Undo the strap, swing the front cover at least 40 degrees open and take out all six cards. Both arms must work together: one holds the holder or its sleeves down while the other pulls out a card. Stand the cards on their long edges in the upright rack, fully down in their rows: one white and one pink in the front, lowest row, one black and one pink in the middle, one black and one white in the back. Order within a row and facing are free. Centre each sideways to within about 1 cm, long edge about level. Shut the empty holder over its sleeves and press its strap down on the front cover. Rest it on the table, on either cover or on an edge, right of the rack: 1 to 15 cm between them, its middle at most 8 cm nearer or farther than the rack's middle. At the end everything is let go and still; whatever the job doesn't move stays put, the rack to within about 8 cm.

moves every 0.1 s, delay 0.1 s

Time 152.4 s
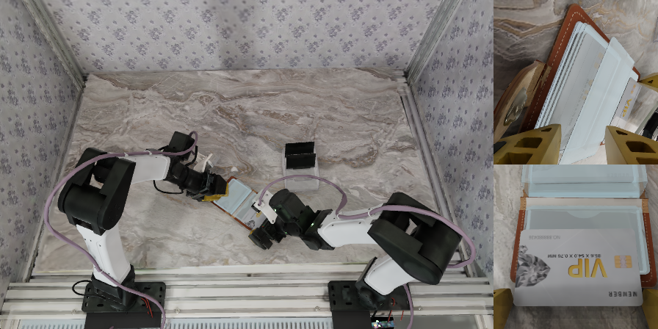C560 R508740344450578539561500579092 L482736359573568492567426494028

L495513494499500506500
L496513494499500506500
L495513494499500506500
R500500500500500500495 L495513494499500506500
R500500500500500500495 L495513494499500506500
R500499500500500500494 L495513494499500506500
R500500500500501500494 L495513494499500506500
R500500500500501500494 L495513494499500506500
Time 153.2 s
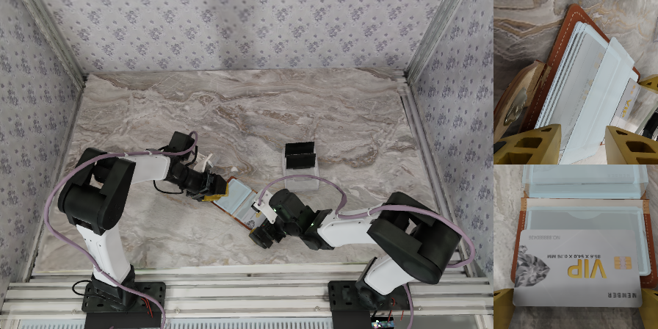C560 R508740344450577538561500579085 L482736359573568492567426494028

R501500501500501500494 L495513494499500506500
R501499501500501500495 L495513494499500506500
R501500501500501500495 L495513494499500506500
R501500500500500500507 L495513494499500506500
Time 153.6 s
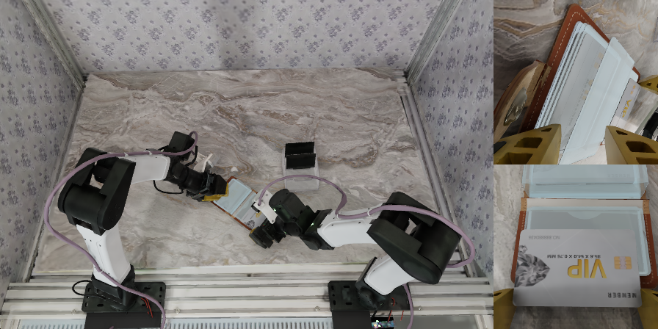C560 R508740344450577538561500579084 L482736359573568492567426494028

R501500501 L495513494499500506500
R501500500 L495513494499500506500
L496513494499500506500
R500493500 L495513494499500506500
R500486500 L495513494499500506500
R500486500 L495513494499500506500
